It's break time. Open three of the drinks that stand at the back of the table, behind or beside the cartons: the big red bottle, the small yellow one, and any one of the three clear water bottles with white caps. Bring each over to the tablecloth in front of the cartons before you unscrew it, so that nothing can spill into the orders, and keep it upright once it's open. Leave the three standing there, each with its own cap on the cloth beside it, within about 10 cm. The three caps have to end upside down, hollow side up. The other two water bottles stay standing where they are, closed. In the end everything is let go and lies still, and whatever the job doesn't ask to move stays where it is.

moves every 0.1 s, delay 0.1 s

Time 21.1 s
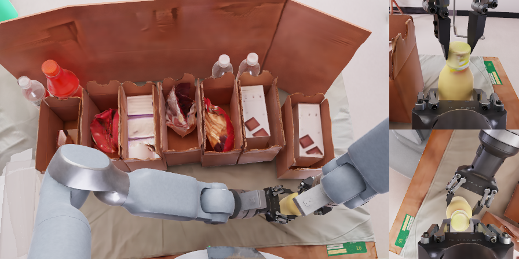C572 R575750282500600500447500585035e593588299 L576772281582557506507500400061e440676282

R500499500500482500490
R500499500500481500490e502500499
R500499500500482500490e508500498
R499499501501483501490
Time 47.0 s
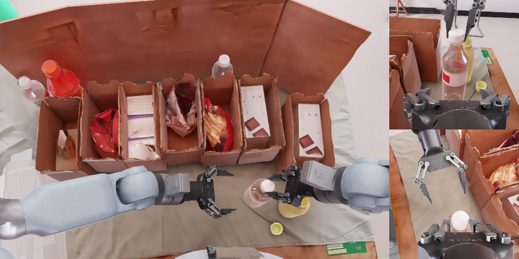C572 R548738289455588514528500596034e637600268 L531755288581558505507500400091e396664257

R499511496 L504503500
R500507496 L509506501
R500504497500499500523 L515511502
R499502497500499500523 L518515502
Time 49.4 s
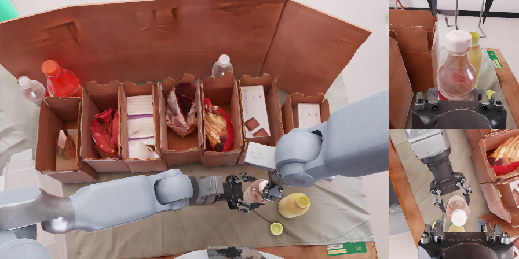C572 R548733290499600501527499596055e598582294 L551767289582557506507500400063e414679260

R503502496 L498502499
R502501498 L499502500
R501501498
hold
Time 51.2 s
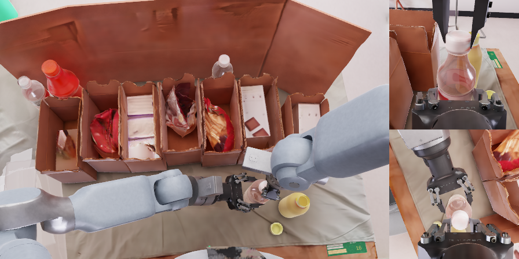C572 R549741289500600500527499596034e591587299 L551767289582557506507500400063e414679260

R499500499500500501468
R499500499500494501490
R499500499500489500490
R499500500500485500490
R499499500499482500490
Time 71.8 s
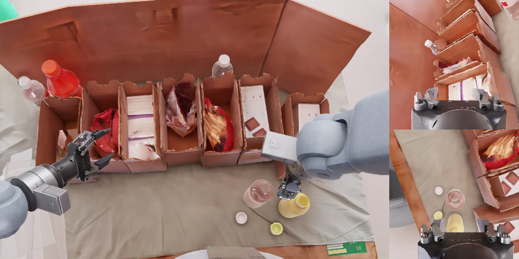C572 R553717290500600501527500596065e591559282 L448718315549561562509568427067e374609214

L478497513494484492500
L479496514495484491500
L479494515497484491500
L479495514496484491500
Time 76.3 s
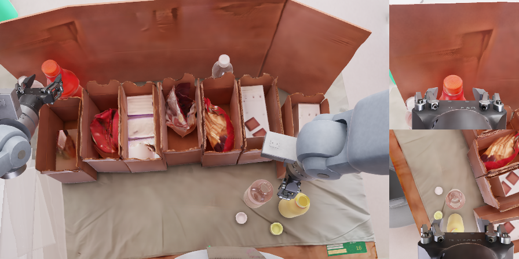C572 R553717290500600501527500596065e591559282 L405720362498557582600500503067e374622234

L495513517
L496510510
L497506506
L498504502499500500460
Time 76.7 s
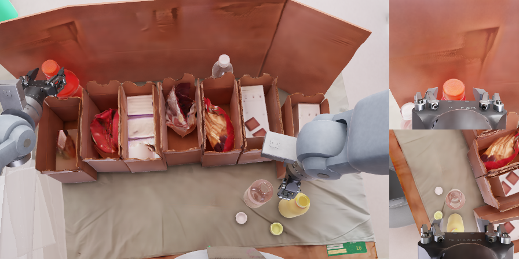C572 R553717290500600501527500596065e591559282 L404723368497557582600500503067e376625240

L500503500499500500460
L500502499500500500460
L501501500500500500460
L500501500500500500460
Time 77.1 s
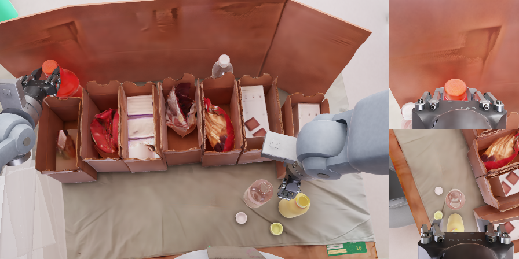C572 R553717290500600501527500596065e591559282 L404724368497557582600500503042e376626240

L501502499500500500460
L501496499
L501491499
L500480500
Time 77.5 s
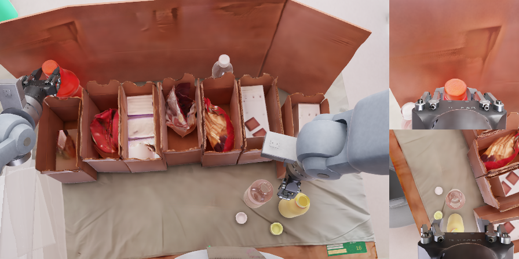C572 R553717290500600501527500596065e591559282 L404724368497558582600500503042e376625240

L500468503
L500470508
L501477511504500499490
L501486508503500500490
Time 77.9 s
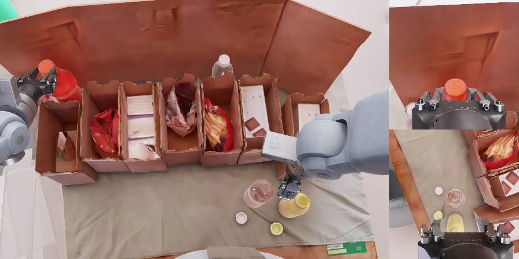C572 R553717290500600501527500596065e591559282 L404719366497560580600501503042e375623237

L500488508
L499487508503500500490
L499487508503500500490
L499489507
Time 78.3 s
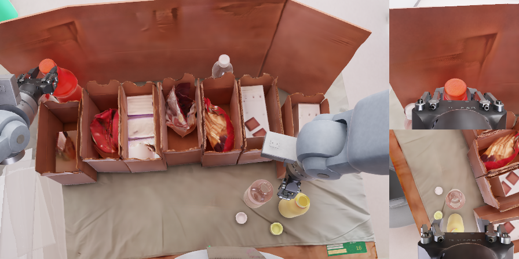C572 R553717290500600501527500596065e591559282 L404718366498559580600500503042e375623237

L499493504
L500497502
hold
hold
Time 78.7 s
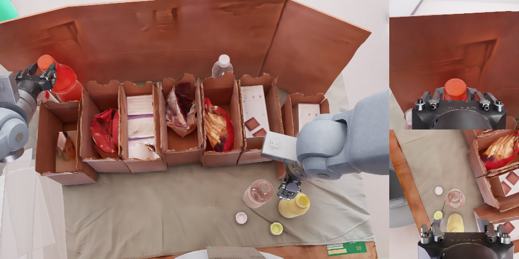C572 R553717290500600501527500596065e591559282 L404716368497558581600500503042e375623236

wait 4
L500487500
L500474500
L500463502
L502462502
L503462501
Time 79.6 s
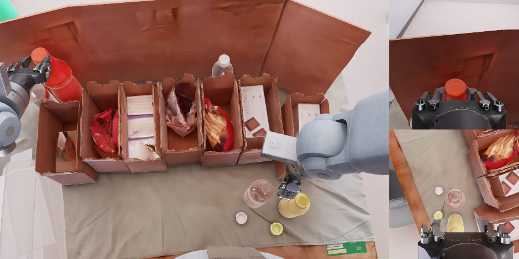C572 R553717290500600501527500596065e591559282 L403706368497558581600501503042e374620232

L503475500
L502475501
L501471499
L501462501
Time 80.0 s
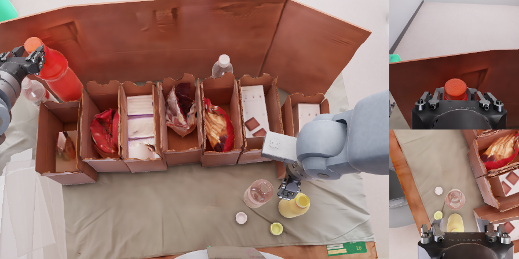C572 R553717290500600501527500596065e591559282 L404692368497559581600500503042e374618228

L501473502
L502474501
L501472499
L500462501
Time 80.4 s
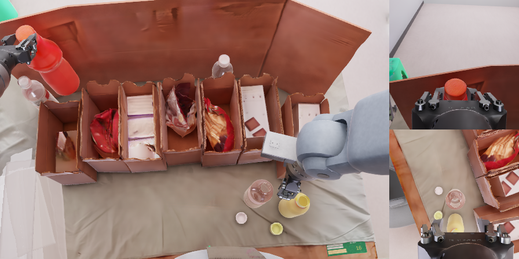C572 R553717290500600501527500596065e591559282 L404680368497559581600500503042e373617225

L501472502
L512479495501504500490
L521483486500509500490
L523482486500509499490
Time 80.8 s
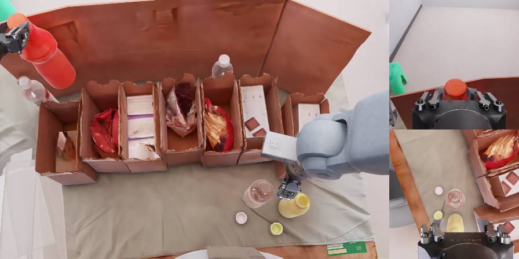C572 R553717290500600501527500596065e591559282 L408670366502558582600500497042e373616221

L525490485500510499490
L529498482500512500490
L531503479499513500490
L532505478499513500490e502489487
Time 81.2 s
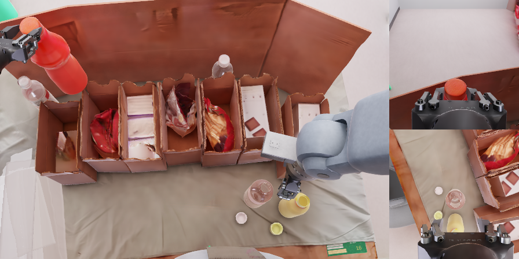C572 R553717290500600501527500596065e591559282 L419666360516557581598500481042e374614215

L531506477499512500490e502487488
L531507477499512500490
L532505478499513500490
L532504479499513499490
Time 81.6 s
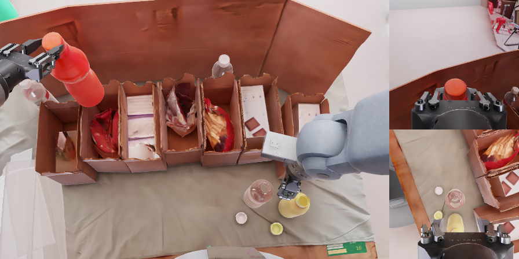C572 R553717290500600501527500596065e591559282 L430667352528557577594501465042e374611210

L530504479499512499490
L530504478499512500490
L531505477498513500490
L532505478498513499490
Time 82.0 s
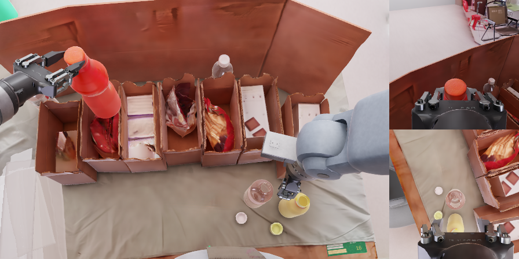C572 R554717290500600501527500596065e591559282 L442667343542557571586501448042e375610208

L532504479499513499490e501492500
L531504479499512499490e501491501
L530505478499512499490
L531506477499513499490
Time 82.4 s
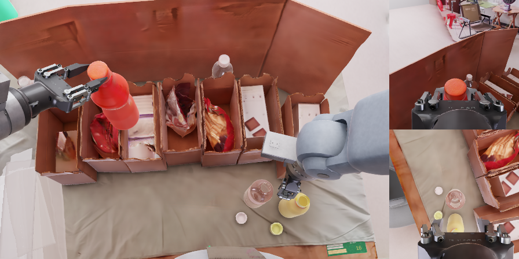C572 R554717290500600501527500596065e591559282 L456668333556557560573501432042e375608208

L532504477498513499490
L532504478498512499490
L532504477499513499490
L533504477499513499490
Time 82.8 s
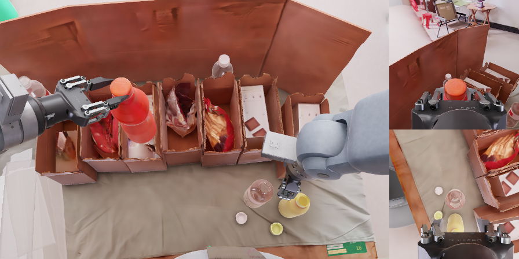C572 R554717290500600501527500596065e591559282 L467668326565557551561501421042e374609210

L532503477498513499490
L533503477498513499490
L532504477498513499490
L532504477498513499490
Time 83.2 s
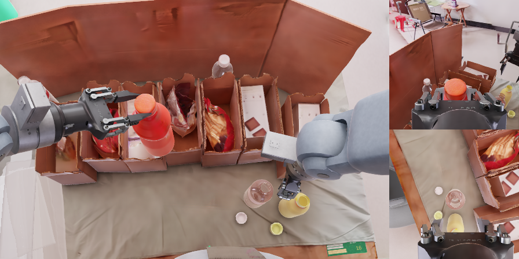C572 R554717290500600501527500596065e591559282 L479668317573557537545502411042e374611215

L532504476498512499490
L532504476498512499490
L532503476498513499490
L533503476498513499490
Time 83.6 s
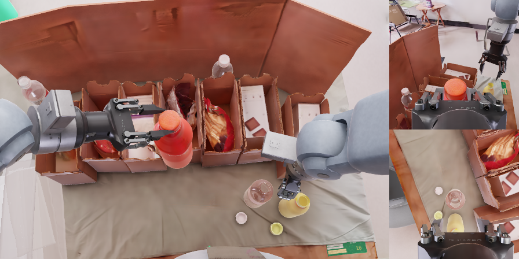C572 R554717290500600501527500596065e591559282 L491669309578557524528502404042e373616223

L533503476498513500490
L532502476498513500490
L531505476498509499490
L531508477498504499490e504519517
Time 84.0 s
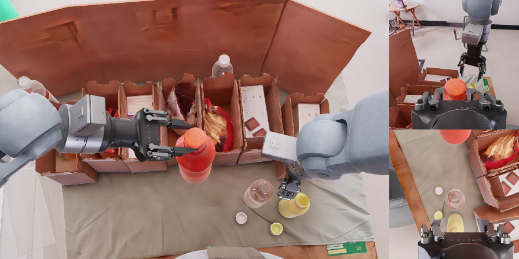C572 R554717290500600501527500596065e591559282 L504670300581558510511502401042e374622233

L531512475497503499490e504520515
L529519474497503499490
L526526476497501499490
L522529478496500500490
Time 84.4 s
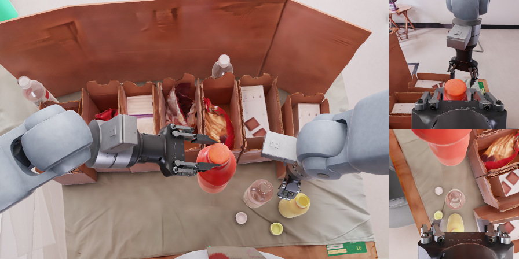C572 R554717290500600501527500596065e591559282 L514675294582557508508503400042e376629239

L517533479496501500490
L513536482497502499490
L510538487497501499490
L506539490496500500490
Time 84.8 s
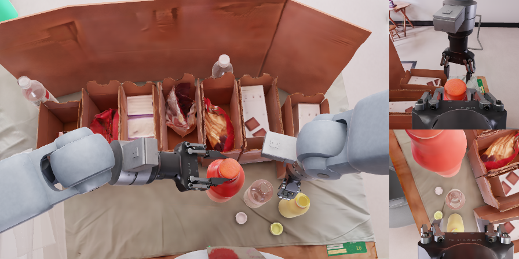C572 R554717290500600501527500596065e591559282 L520687289581557508507503400042e378635243

L504540491496500500490
L502540491497500499490
L502540491497500499490
L502540491496501500490
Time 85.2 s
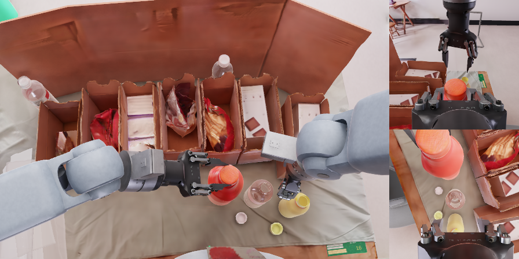C572 R554717290500600501527500596065e591559282 L521702289582557508508503400042e380640244

L502540491496501500490
L502534492
L502529491e505516497
L503523491e505515496
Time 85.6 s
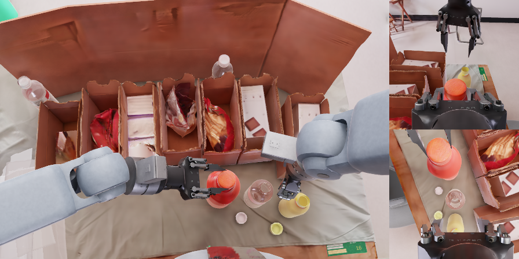C572 R554717290500600501527500596065e591559282 L520715289581558507507502400042e381645245

L504519491
L504515492
L503515492
L503512490
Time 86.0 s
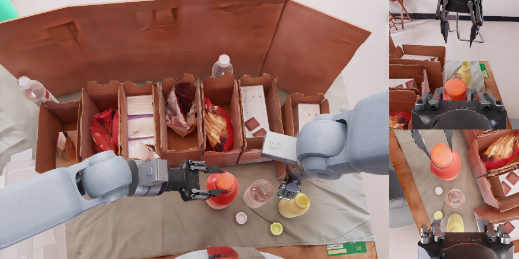C572 R554717290500600501527500596065e591559282 L520722289581558507507502400042e383649244

L503509489
L504504490498500499540
L504504490498500499540
L503504489497501500540
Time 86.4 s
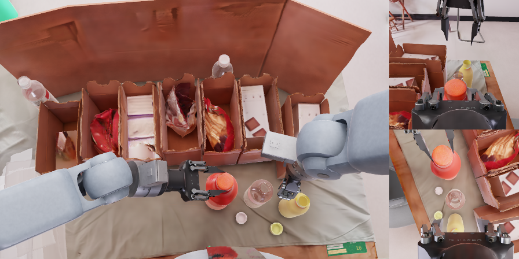C572 R554717290500600501527500596065e591559282 L521723290582557508508503400053e383650244

L499509489496501501540
L499509490497500501525
L499508491497500501515
L499507491497500501500
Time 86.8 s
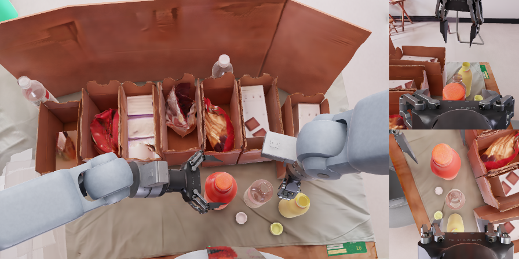C572 R554717290500600501527500596065e591559282 L521723289582557507507502400101e383650244

L500504495
L500503496
L500501498
R495500499 L496506499
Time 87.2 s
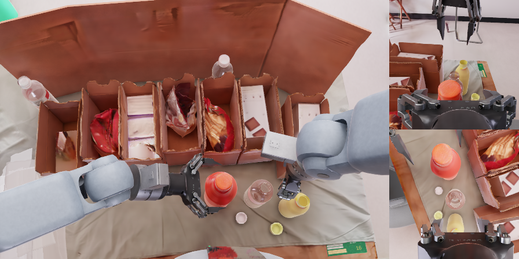C572 R554717290500600501527500596065e590559283 L521725287582557506507500400103e383650244

R489500499 L493512499500500499500
R481500498 L486523499500500498500
R477500498 L482529499500500498500
R475500499 L481533499500499498500
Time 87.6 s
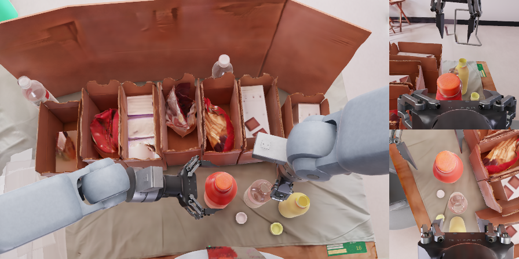C572 R548716289500600500528500596065e587560284 L519729286584554506507500400103e383651243

R475500499 L484533499500499498500
R475500499e491509510 L490536499499500498500
R474500499e492510510 L495535501500500498500e510521496
R473500498 L500535502e512524496
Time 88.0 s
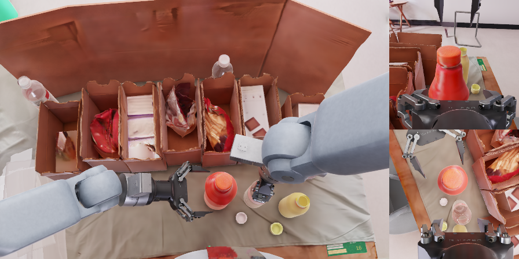C572 R539716288500600500527500596065e582562287 L515742286586551506507500400103e385655242

R474500499 L503534502
R477500499 L508529503
R480500500e494510508 L508525503
R484500500e499511508 L508519501
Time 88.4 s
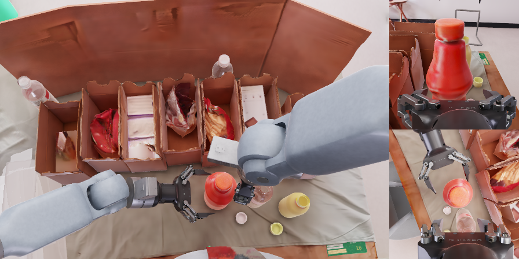C572 R529716287500600500527500596065e576564290 L517754287586550506507500400103e390663242

R490500500 L503512500
R492500501 L503510500
R491500500 L504510500
R491500500 L505509500
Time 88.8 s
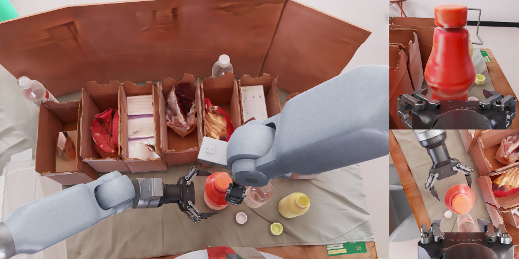C572 R525716287500600500527500596065e576566292 L520759287586550506507500400103e393667243

R493500501e500506504 L503508499
R494500501e502507504 L503508499
R494500500 L503507499
R494500501 L503507498
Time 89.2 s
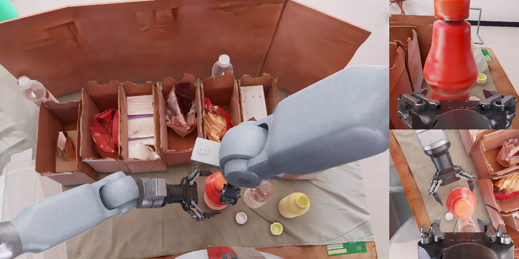C572 R522716287500600500527500596065e575568293 L521761287586550507507500400103e395669244

R495500501 L503507498
R496500501 L502505498
R498500501 L500503498500500499460
L500502498500500499460e501503496
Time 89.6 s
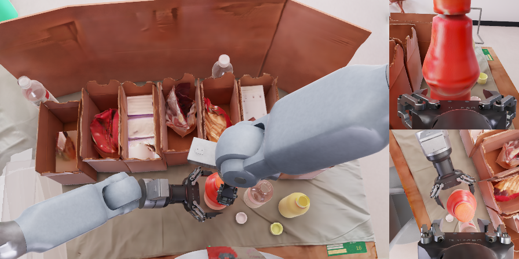C572 R521716287500600500527500596065e574568293 L522763288586550507508501400099e396670244

L500503496499501500460
L500504494499501501460
L500503494499501501460
L500503494499501501460
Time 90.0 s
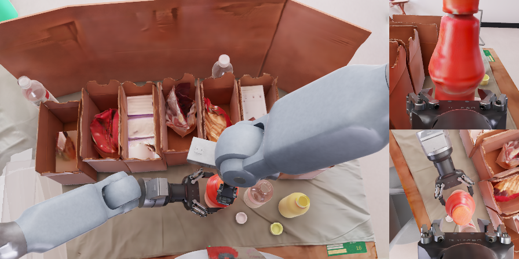C572 R521716287500600500527500596065e574568294 L522762289587549508508501400085e396671243

L499503494
L499503494
L500503494
L500503494
L499503495
L499503495
L499503495
L499503495
L499503495
L499503495
L499503495
L499503495
L499503495
R500508502 L499503495
R499515504 L499503495
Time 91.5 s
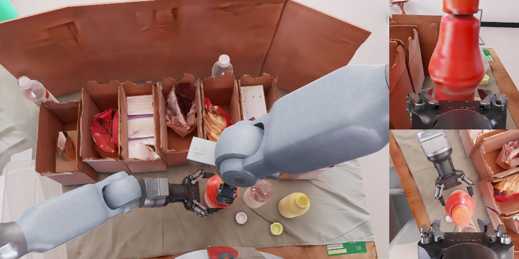C572 R520717287499600501527500596065e574569294 L523762288587550507508501400085e396671243

R500519503 L500503495
R501519502e502522512 L500503496
R502513501e506519509 L499503496
R500508499 L499503496
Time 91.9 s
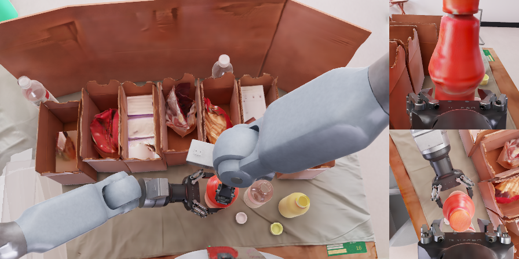C572 R521724288500600501527500596065e573575298 L523762288587550507508501400085e396671243

R499503501500500500460 L499503496
R499501501500500500460 L499503496
R500500501500500500460 L499503496
R500500500500500500460 L500503496
